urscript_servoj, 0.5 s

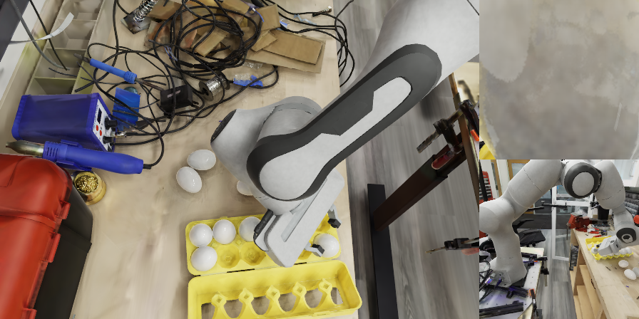R joints -6 50 17 -91 21 96 77, 513 189 69, -70 44 -57, -54 -84 0, 51. Camera 666 364 711, 2 -45 -89, -100 -6 1
servoj([-0.0998, 0.8777, 0.3010, -1.5928, 0.3735, 1.6676, 1.3506])
rq_move(89)

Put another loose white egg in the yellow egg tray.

servoj([-0.0074, 0.9158, 0.2739, -1.2630, -0.1391, 1.4403, 0.9408])
rq_move(36)
